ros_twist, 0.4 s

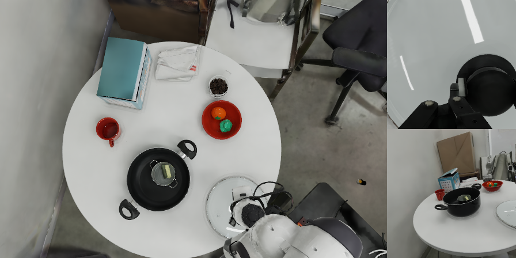R 336 -16 53, 0 0 -100, -17 99 0, 45. Camera 519 52 1471, 11 -11 -99, -70 -71 0

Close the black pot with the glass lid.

twist: {linear: {x: 0.006, y: 0.003, z: 0.098}, angular: {x: 0.00, y: 0.00, z: 0.01}}
gripper: {position: 0.006}
